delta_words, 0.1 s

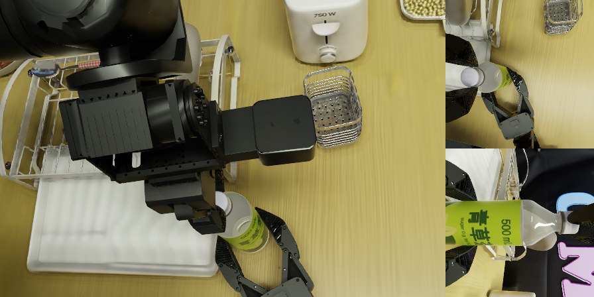R -145 650 141, -47 1 88, 88 0 47, 61. L -139 505 135, 0 100 0, 5 0 -100, 30. Camera 718, -24 90 37, 97 26 0

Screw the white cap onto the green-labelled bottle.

R right 0 tipaway 0 close 40 L left 1 down 2 away 1 cw 11 close 30
